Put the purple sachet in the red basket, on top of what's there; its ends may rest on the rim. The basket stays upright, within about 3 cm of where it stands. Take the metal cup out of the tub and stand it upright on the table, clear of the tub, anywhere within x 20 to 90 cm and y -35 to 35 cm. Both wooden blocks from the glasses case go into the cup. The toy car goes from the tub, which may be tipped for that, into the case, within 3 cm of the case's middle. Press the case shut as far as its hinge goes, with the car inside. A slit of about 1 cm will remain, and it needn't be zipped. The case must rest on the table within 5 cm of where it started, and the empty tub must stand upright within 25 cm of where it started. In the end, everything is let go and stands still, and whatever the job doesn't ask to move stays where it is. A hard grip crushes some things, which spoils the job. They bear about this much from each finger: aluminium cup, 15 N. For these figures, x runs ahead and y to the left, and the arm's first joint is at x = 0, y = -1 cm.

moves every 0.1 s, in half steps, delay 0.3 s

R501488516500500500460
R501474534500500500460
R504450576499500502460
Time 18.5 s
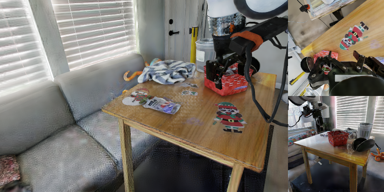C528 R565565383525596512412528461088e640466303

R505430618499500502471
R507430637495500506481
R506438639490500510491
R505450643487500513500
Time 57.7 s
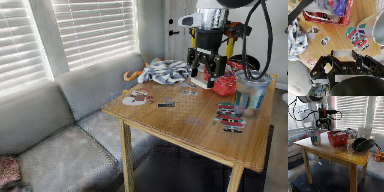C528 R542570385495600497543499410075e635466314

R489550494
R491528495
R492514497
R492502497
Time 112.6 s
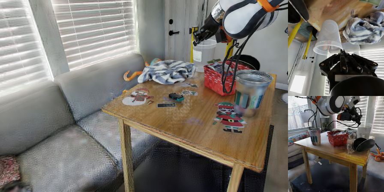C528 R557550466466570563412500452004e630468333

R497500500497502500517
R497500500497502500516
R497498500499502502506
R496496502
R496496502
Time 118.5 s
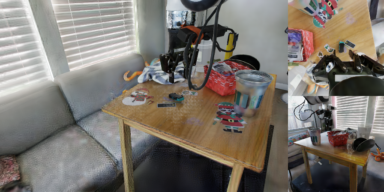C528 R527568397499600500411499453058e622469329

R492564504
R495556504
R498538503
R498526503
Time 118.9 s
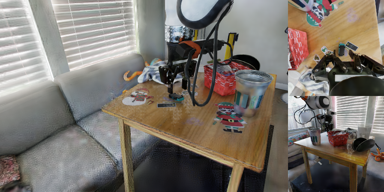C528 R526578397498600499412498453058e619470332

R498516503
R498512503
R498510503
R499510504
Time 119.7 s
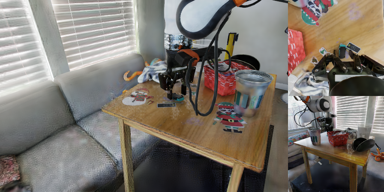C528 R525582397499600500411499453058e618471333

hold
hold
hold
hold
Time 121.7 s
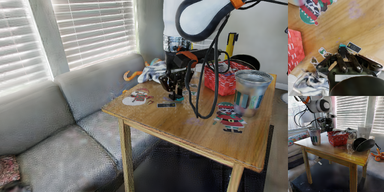C528 R525583397499600500411499454027e618471333

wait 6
R508480503
R514458508
R525418514
R535382520
R545366527
R552362530
R566386539494494501490
R576412546493492502490
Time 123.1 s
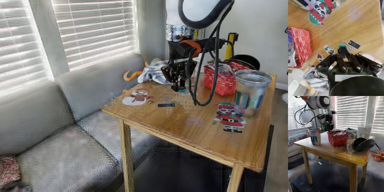C528 R529570401500600502410501456027e622469330

R592446558493492502490
R601470568493490502490
R610488573493490502490
R616496575492488504490
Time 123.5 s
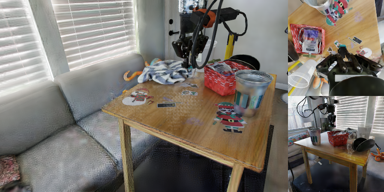C528 R541554409500600503411502455027e628467326

R619500572492488504490
R620500570492488504490
R619500569495488504490
R614500568495488504490
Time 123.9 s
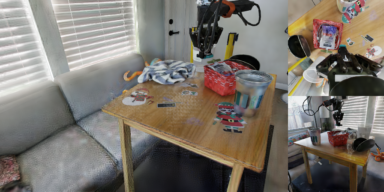C528 R559552423501600503412502452027e631467326

R611504569495488504490
R609508572495490504490
R610518577495492504490
R608530586496492505490
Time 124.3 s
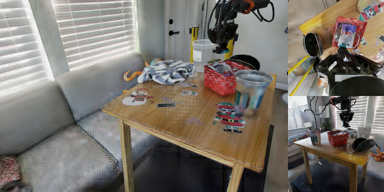C528 R579552435501600502414502449027e634467327

R597536588496494505490
R584540588496494505490
R555534573498494506490
R533528561499494504490
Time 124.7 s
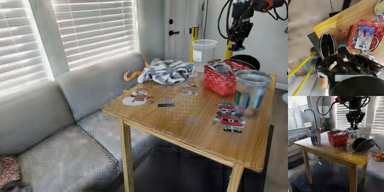C528 R599554445501600501415502448027e635467330

R509516545499494504490
R493508532499494504490
R486502525501496506490
R487502520501496506490
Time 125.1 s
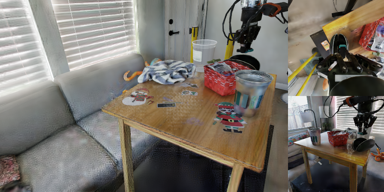C528 R609559452501600500415501447028e635468335

R485502519499496504490
R487502517499496504490
R489504517
R493504512
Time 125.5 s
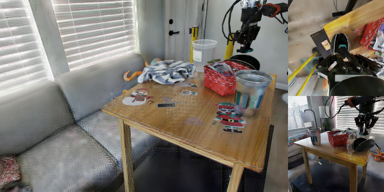C528 R609559453501600500415501447028e635469337

R497504508
hold
hold
R498498496
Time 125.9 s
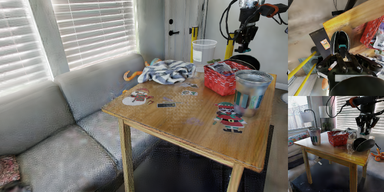C528 R608559455500600500416500446028e634469338

R499498494
R501498496
R502498494
R502498494
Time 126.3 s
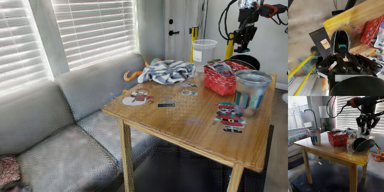C528 R607560455500600500416500446028e634470339

R502498494
R501498496
R501498496
R501498496
R501498496
R501498496
R501498496
R501498496
R501498496
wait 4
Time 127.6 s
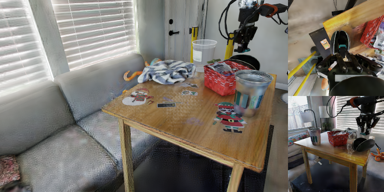C528 R607559455500600500416500446028e634470339

hold
R500522500
R502538501
R499552504
R498560509
R497562513
R498564516
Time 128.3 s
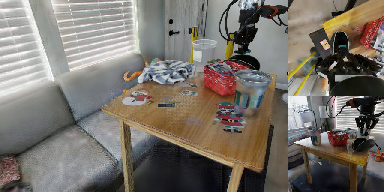C528 R608562454500600499416499446028e634470339

R497558518
R497554518
R495538519
R495524516
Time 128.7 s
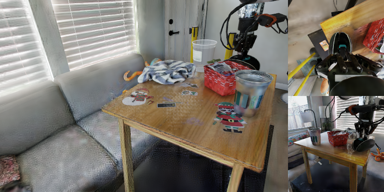C528 R608570453500600498416499446028e634470340

R495514516
R495510516
R495510516
R495510516
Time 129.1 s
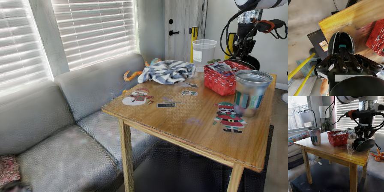C528 R608573453500600498416499446028e633470341

R496510515
R497508510
R498506506
R499502504
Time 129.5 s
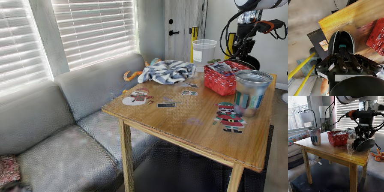C528 R608574454500600500416500446028e633471342

R500498503
R500496503
R500496503
R500496503
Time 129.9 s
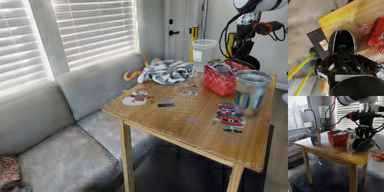C528 R607575455500600500416500446028e633471343

R500496503
R500496503
hold
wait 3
R500500497499498502514
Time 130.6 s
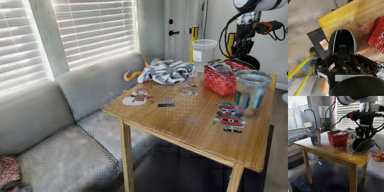C528 R607574456500600500416500446028e633471343

R500500497499498502506
R501500498499498502506
hold
hold
hold
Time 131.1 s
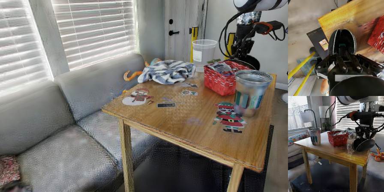C528 R607574456499600500416499446033e633471343

hold
hold
hold
hold
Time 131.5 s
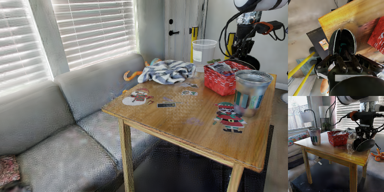C528 R607574456499600500416499445033e633471343

R500482500
R500462500
R502436497
R503418492
R514428475502500497540
R522446462505502494540
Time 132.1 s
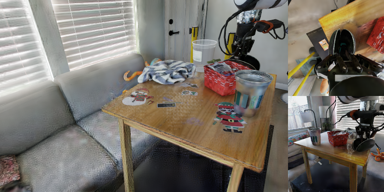C528 R607571456499600499416499445033e633471342

R533474445506502492540
R543494432507502488540
R548508421508502486534
R549510417510502487524
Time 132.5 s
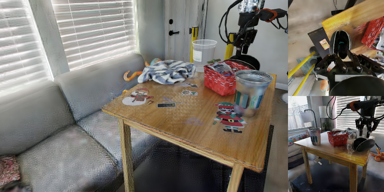C528 R608562454499600500417499445054e635469338

R542510426511502489515
R535508436512504491506
R524504456512504494500
R516504472511504496500
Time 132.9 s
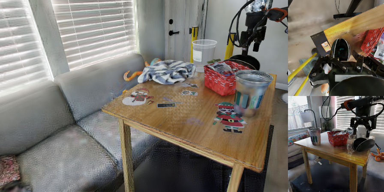C528 R614563445504600500417503444088e637467331

R511504483510504497500
R509504489508502496500
R509504492508502496500
R509504492508502496500
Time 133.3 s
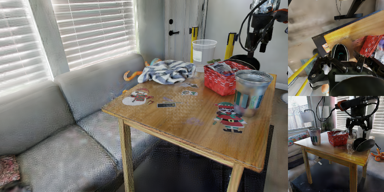C528 R616563440505600501417505445088e639466325

R507502491507502498500
R506500492
R504498495
hold
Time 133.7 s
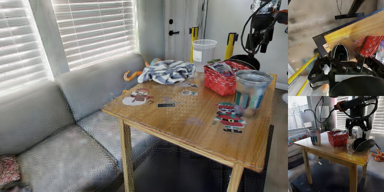C528 R616564440506600504417507445088e640466323

hold
hold
R499502504
R499502504
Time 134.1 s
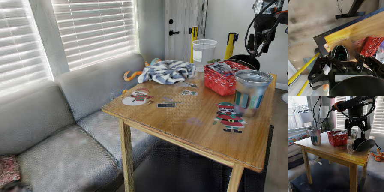C528 R617563439506600505417508446088e640466321

R499502504
R499502504
R499502504
R499502504
R499502504
R499502504
R499502504
R499500504
R499500504
R499498504
R499496504
R500496503
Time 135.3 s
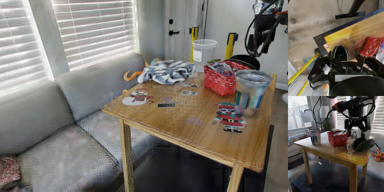C528 R617564439506600505417508446088e640466322

hold
hold
hold
hold
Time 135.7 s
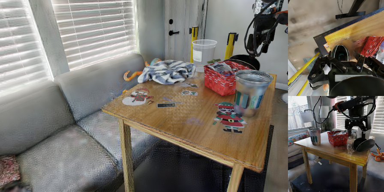C528 R617563439506600505417508446088e640466322

R501520498502502494500
R501538498505502491500
R503556500505502491500
R504570498505502494500
R503568500
R503560502
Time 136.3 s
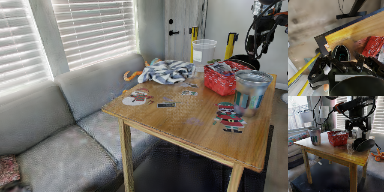C528 R617566440510599506417511446088e639466324

R497542508
R493528512
R494514508
R495506506
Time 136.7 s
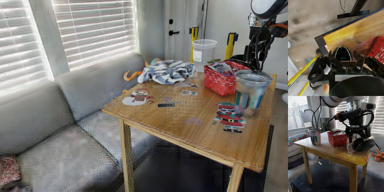C528 R617575441511599507417513446088e638467327

R495500504
R498500503
hold
hold
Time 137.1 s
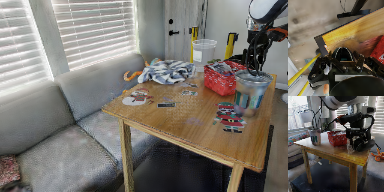C528 R617577442511599507417513446088e637467329

hold
hold
hold
hold
hold
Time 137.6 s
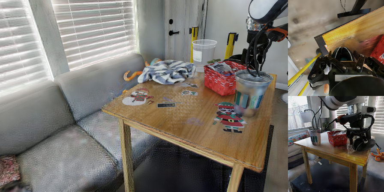C528 R617577443511599508416513447088e637467329

R500502497500500500460
R500502497500500500460
R500502497499500502460
R501502496499500502465
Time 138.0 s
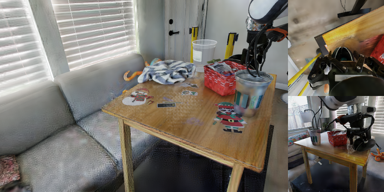C528 R616577443511599508416514447086e637467329

R501502496499500502475
R501502496499500502485
R501502496499500502488
R501502496499500502489
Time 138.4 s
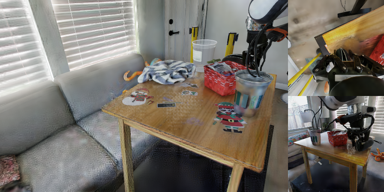C528 R616577443511599508416514447052e637467329

R501502496499500502489
R501502496
R501502496
R501502496
R500502497
R500502497
R500502497
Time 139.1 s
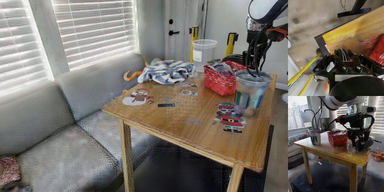C528 R617577443511599508416513447052e637467329

R500502497
R500502497
R500502497
R500502497
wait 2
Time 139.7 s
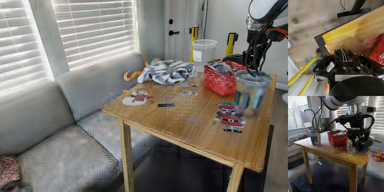C528 R617577443511599508416513447052e637467329

R500500497500500500522
R498500496500500500522
R498500496500500500522
R499496502501498498513
R497488508
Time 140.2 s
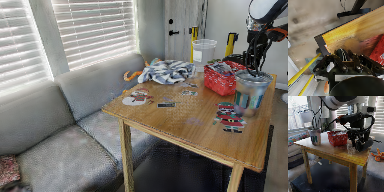C528 R617578442511599507416513447061e637467329

R495488509
R497488508
R498488506
R498490506
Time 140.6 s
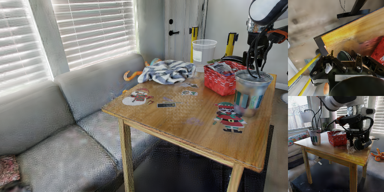C528 R617579442511599507416513447074e637467329

R499494504
hold
hold
R498480499
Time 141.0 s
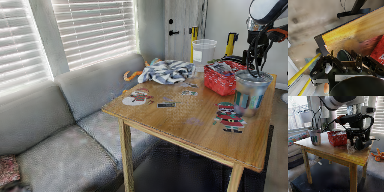C528 R616577442510599508416513447074e637467329

R495458496
R489422501497502500500
R482392507495502504500
R474394530490502513514
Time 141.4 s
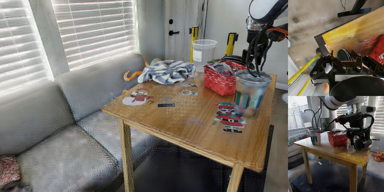C528 R616576443511599508417514446074e638467328

R462410552486502522514
R466444557484500523512
R472474559485500519500
R483500545487502510500
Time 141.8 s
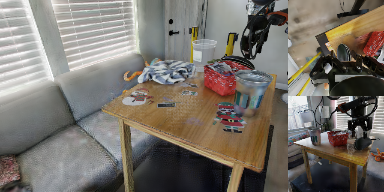C528 R613559445507600507416510446085e638467327

R488514531489502507500
R492516519492502504500
R496512512494502505500
R497508508494502505500
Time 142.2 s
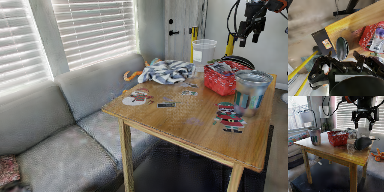C528 R610555451501600503416502446088e636468332

R498506506495502504500
R499506507
R501506506
R500506503
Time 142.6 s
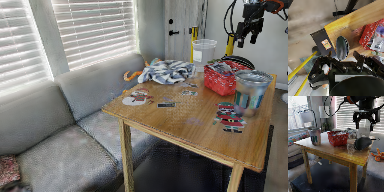C528 R609555452500600501416501446088e636468335

hold
hold
hold
hold
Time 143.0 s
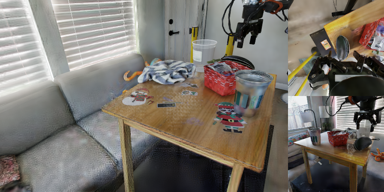C528 R609556453500600500415500447088e635469336

hold
hold
hold
hold
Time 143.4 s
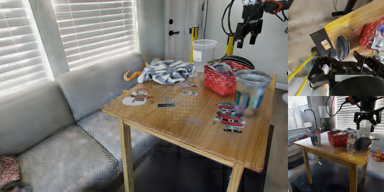C528 R610556453500600500415500447088e635469336

hold
hold
hold
hold
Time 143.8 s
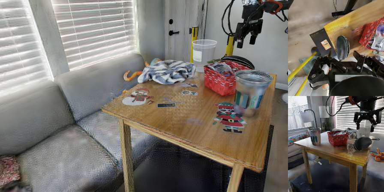C528 R610556453500600500415500447088e635469336

hold
hold
hold
hold
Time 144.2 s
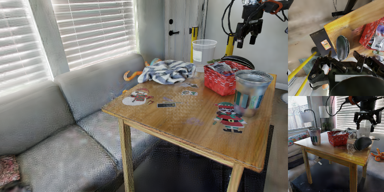C528 R610556453500600500415500447088e635469336

done
